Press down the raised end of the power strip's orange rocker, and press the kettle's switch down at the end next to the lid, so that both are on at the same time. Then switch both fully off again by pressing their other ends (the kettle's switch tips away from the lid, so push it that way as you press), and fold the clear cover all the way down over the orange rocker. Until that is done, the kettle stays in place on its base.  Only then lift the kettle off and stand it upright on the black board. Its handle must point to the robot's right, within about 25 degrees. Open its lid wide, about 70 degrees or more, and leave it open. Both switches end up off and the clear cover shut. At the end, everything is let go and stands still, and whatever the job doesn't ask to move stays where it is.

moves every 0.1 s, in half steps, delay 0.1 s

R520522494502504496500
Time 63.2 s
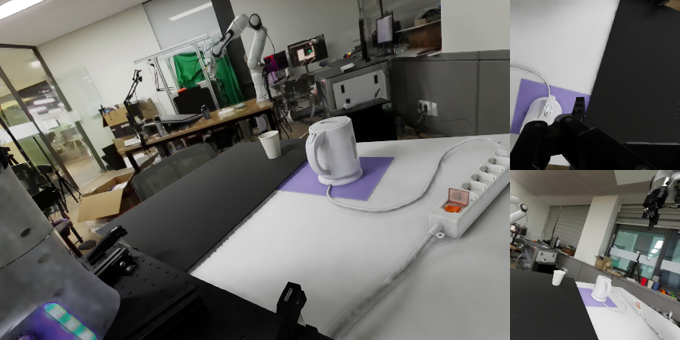C521 R476461389487599503410487541087e408398295

R540544490503508493500
R559564484504514491500
R553556481502512492500
R557560479503512490500
R561560480503512488500
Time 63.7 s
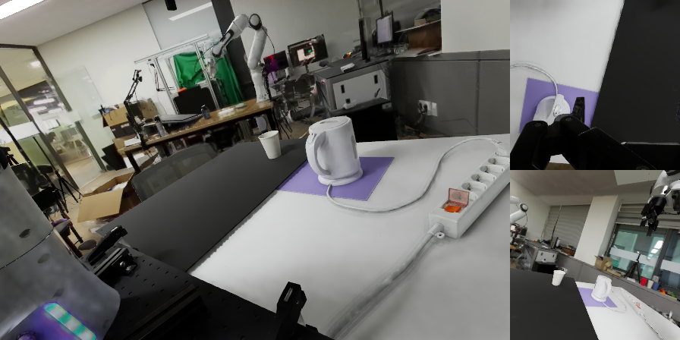C521 R482469388490599506412488546087e408398295

R570568478504514487500
R556554480502512487500
R557558479502512487500
R561560480502512487500
R569568477504516487500
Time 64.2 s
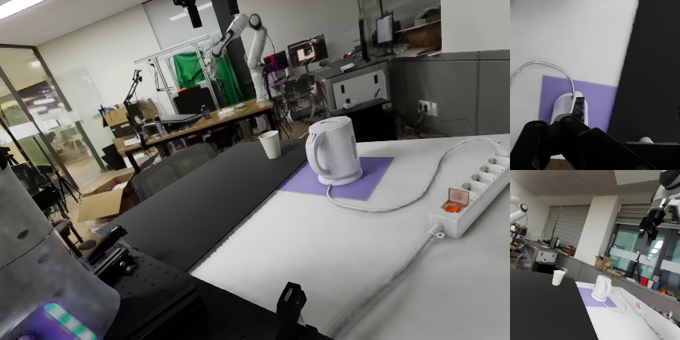C521 R492480386496600509414492551087e409398297

R555554478503514490500
R558556477501514489500
R561558478502514487500
R569566477502516486500
R554554479501512489500
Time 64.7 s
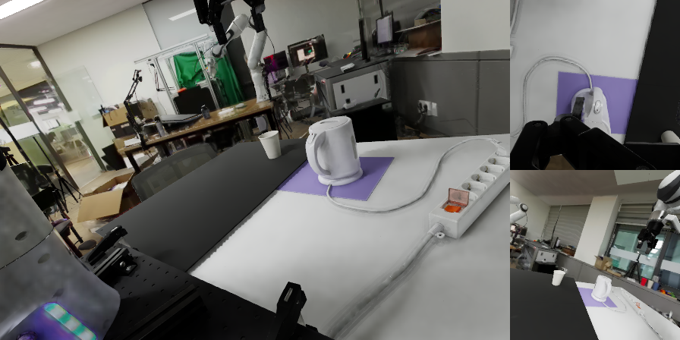C521 R502491383503599512418495558087e412397299

R557558479501514489500
R561558478502514487500
R569566476502516486500
R555554478501514489500
R557556479501514489500
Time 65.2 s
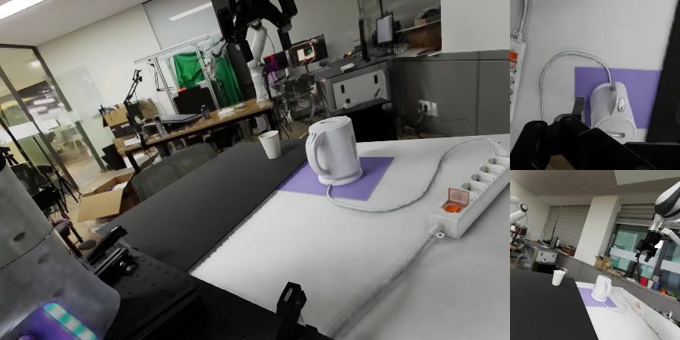C521 R512502380509599514423498564087e416397304

R561558480501514489500
R569566477502516487500
R557554479501512489500
R557558479503514490500
R561560480503514488500
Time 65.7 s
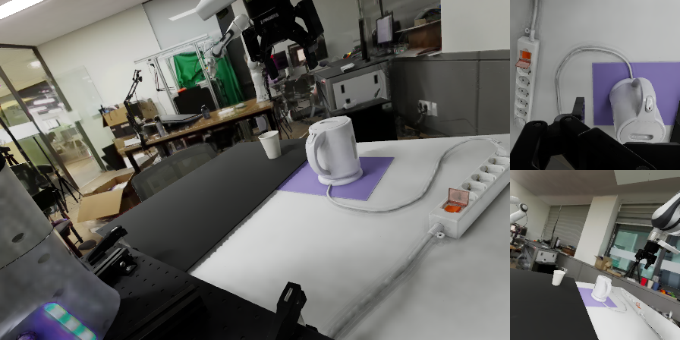C521 R521513378516598514428502569087e423397310

R568566479503516488500
R553554481503514493500
R555558482503514493500
R561560485504516491500
R570566483505516489500
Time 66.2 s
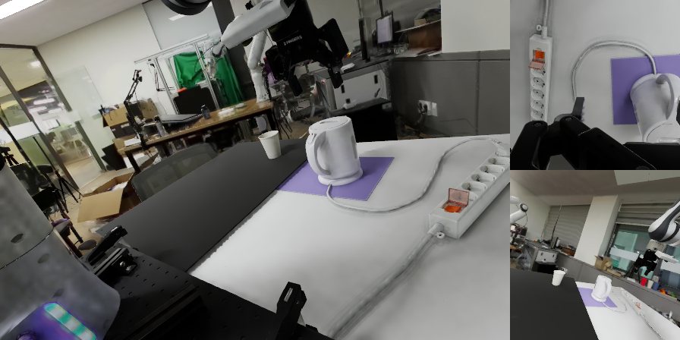C521 R530523375523596514434504575087e431399317

R558552486504512491500
R563556484504510491500
R570558485503512488500
R578564482503512488500
R564554486503510490500
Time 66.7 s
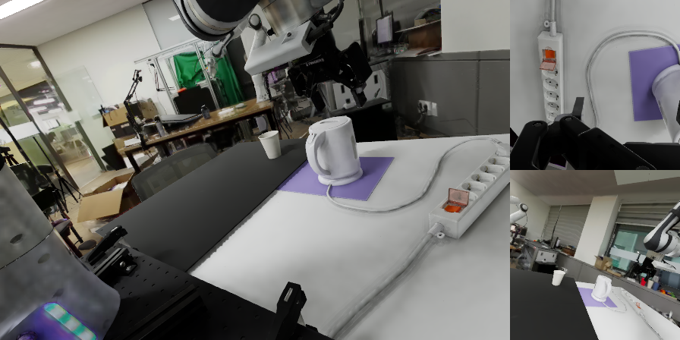C521 R540534372530594515441506581087e440403326

R565560489503510490500
R567564490503512488500
R571572490504514487500
R558558490503510488500
R558564490502506492500
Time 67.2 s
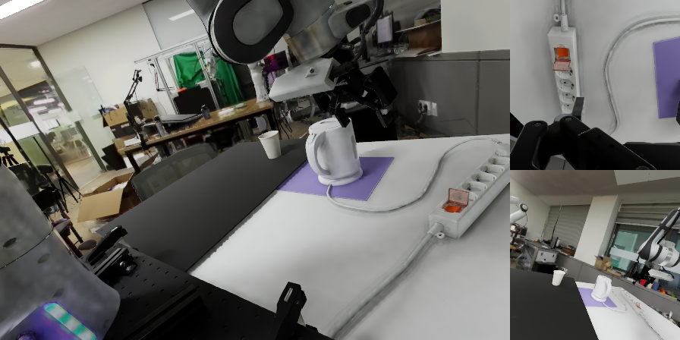C521 R549545369537592514449507586087e451409332

R560568491
R557562492
R560572491
R560580491
R554576493
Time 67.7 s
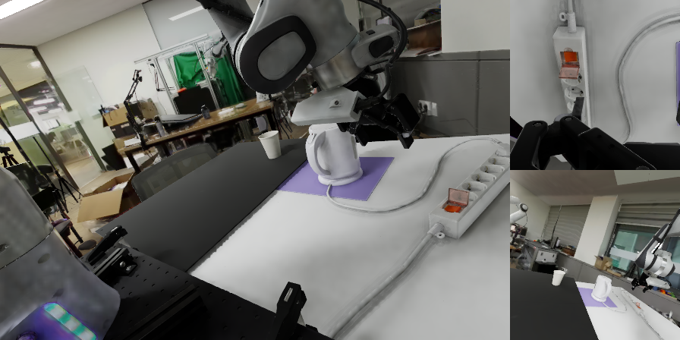C521 R556557367538592513450508586087e463418334

R554582493
R554580495
R551576496
R542556500
R538548500
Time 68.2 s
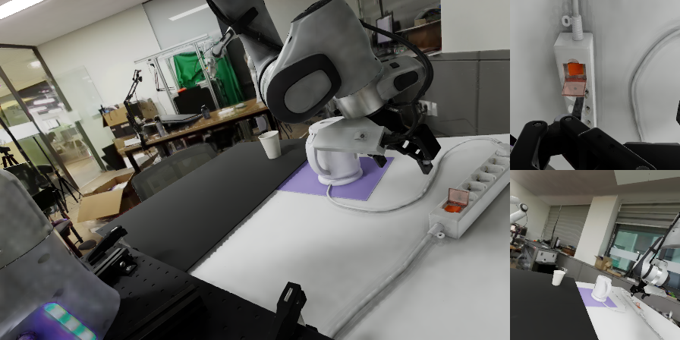C521 R562571366538592513451508587087e474428334

R535538501
R531534500
R529530499
R526528497
R525524499
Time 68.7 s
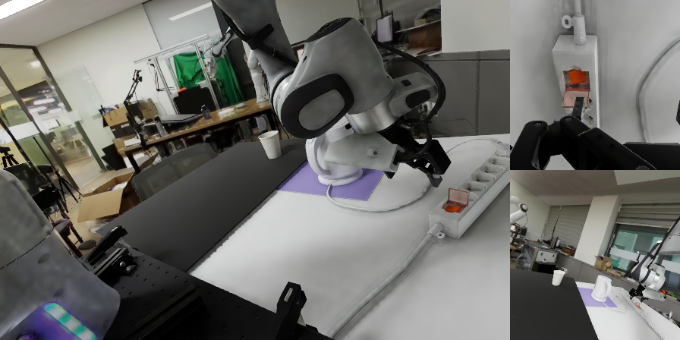C521 R565577365538592513451508587087e478434334

R522522500
R522520500
R521520499
R519514498
R516510499
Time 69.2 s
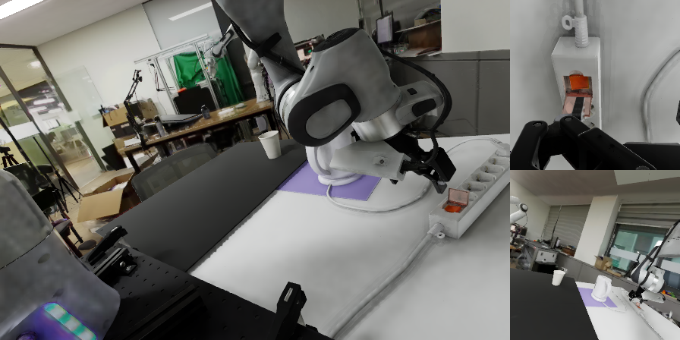C521 R567581365538592513451508587087e481437334

R513504500
R513502500
R511500501
R512500499
R510502498
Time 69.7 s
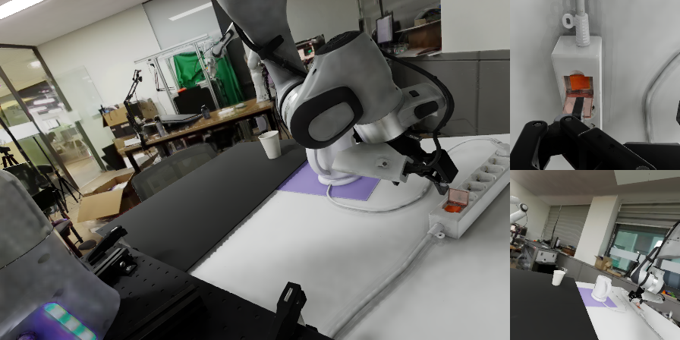C521 R568581365538591514450508587087e481438334

R507502499
hold
hold
hold
hold
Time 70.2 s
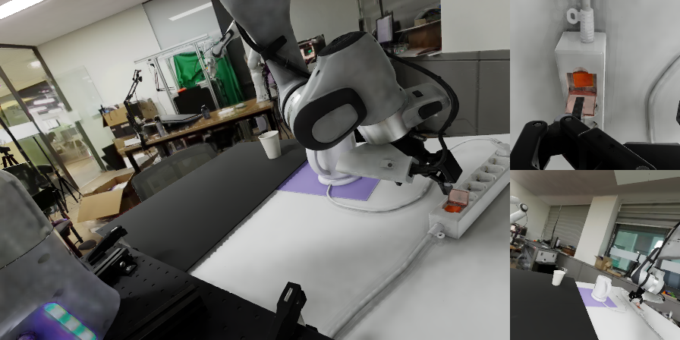C521 R569582365539591514450508586087e482440333

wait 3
R507512495
R514524489
R516526490
R517532488
R516532490
R513526495
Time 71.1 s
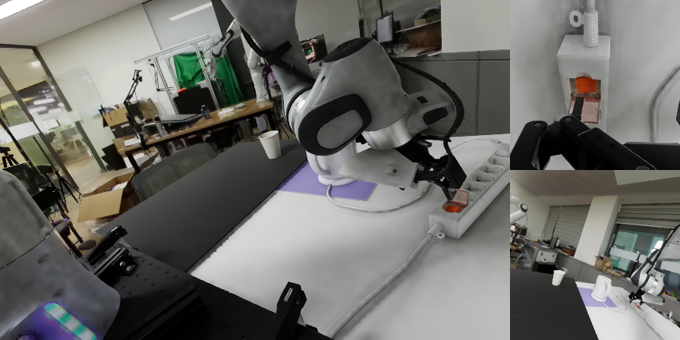C521 R570585364539591514450508586087e484442333

R510524498
R506522501
R506520501
R504520500
R504520500
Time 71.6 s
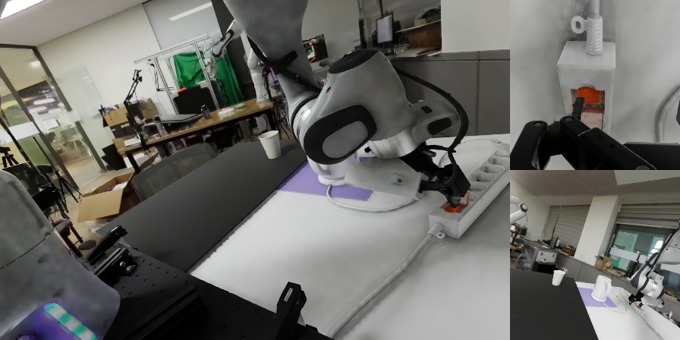C521 R571589363539591514450508586087e486446333

R504520500
R504516500
R504510502
R502508501
R500508500
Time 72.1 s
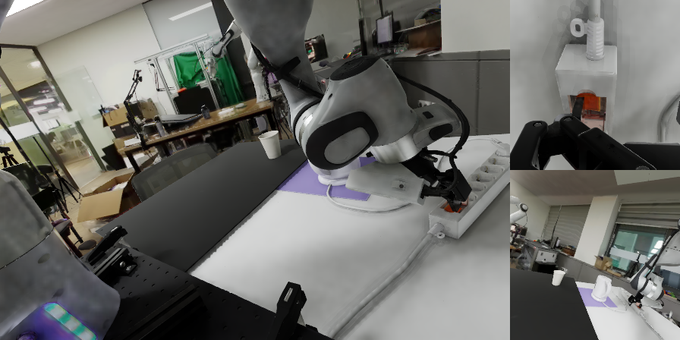C521 R572591363539591514450509586087e487448333

R500506500
R499506502
R497506501
R497506501
R497506501
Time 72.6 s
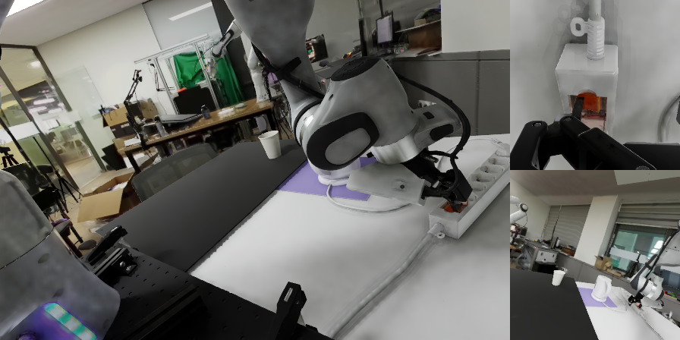C521 R572591363539591514450508586088e487447332

R497506501
R497506501
R497506501
R497506501
R496460500
R492414498
R482374509
R470338517498498504500
R463360513497498505500
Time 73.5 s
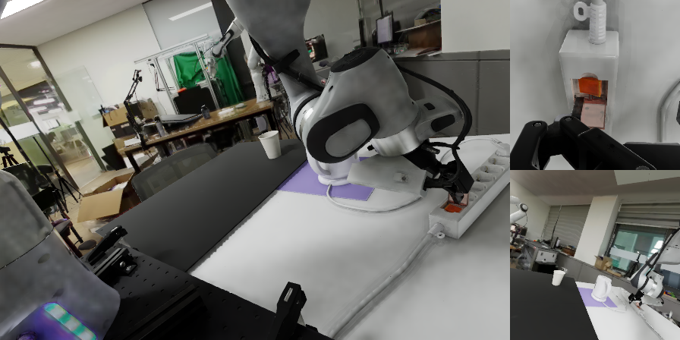C521 R573583365540590515449508585088e484443333

R440366529497494510500
R420376542496492513500
R408378558495492515500
R403370569495490515500
R399366576497490516500
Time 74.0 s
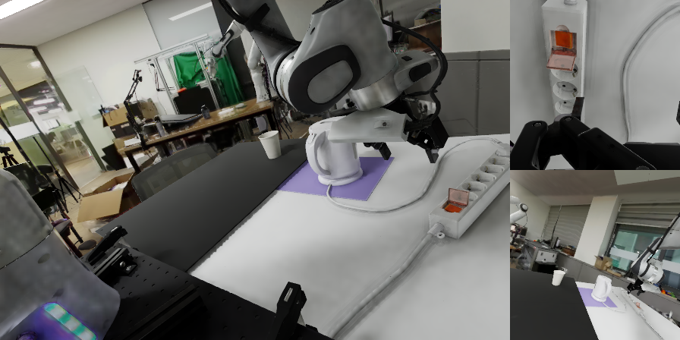C521 R565565377533593517440507580088e472427336

R420394546497496512500
R423396541497496512500
R425414535497496510500
R422422542497496512500
R420426550497496510500
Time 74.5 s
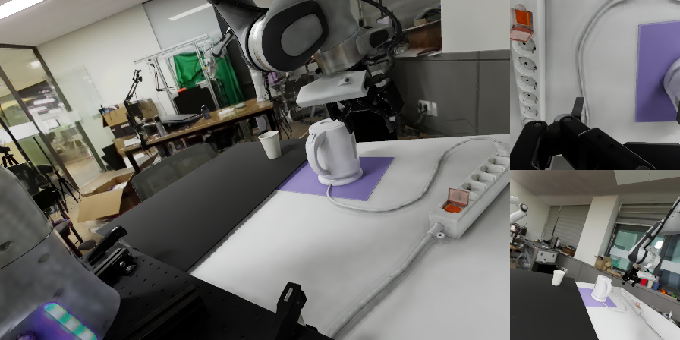C521 R554551390526595518433504574088e460418339

R419442554497496510500
R417456558498498508500
R421468553498500508500
R439474535499502506500
R448478526499504506500
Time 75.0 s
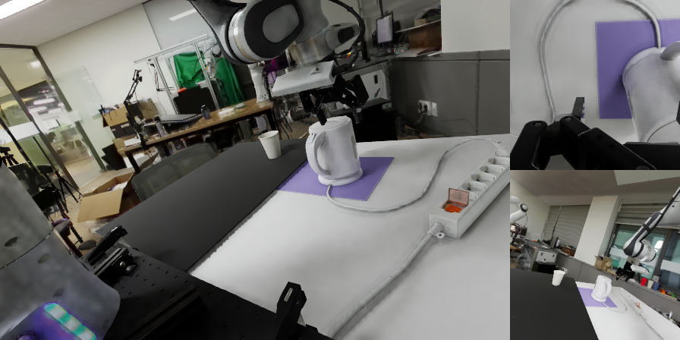C521 R542548404521596519428502570088e454415342

R456478517498504504500
R459480516498504504500
R462480515
R465482512498504504500
R470482508498506504500
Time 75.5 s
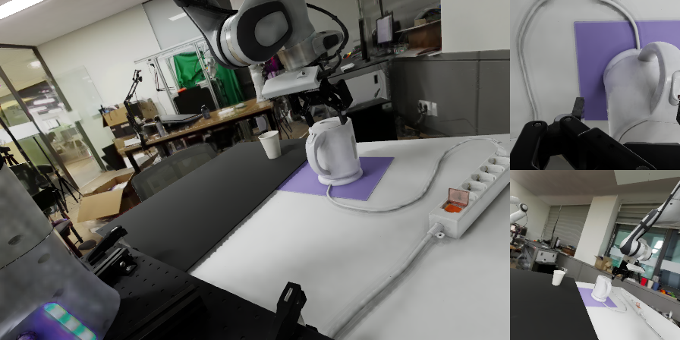C521 R536548409519596519427501568088e452415344

R474482503498506504500
R476482504498506504500
R479482503498506504500
R478482505499506502500
R483482503499506502500
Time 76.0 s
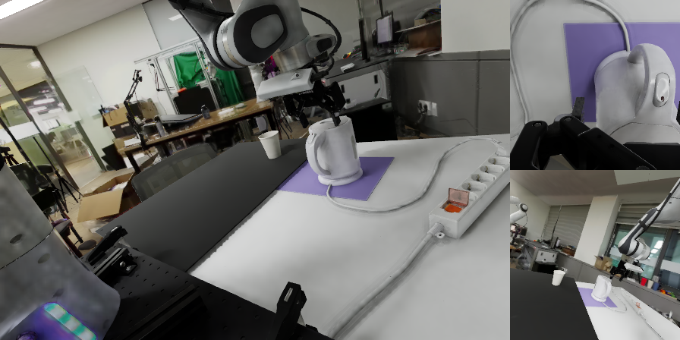C521 R533549412518597519426501567088e451415345

R487482498499506502500
R489482495499506502500
R492480494499508502500
R492480494499508502500
R492480494499508502500
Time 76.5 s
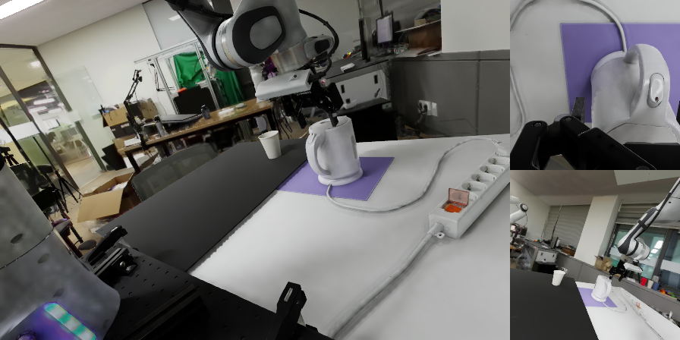C521 R533549412518597519426500568088e451415345

R492480494
R494480495
R494484495
R494490495
R494496495
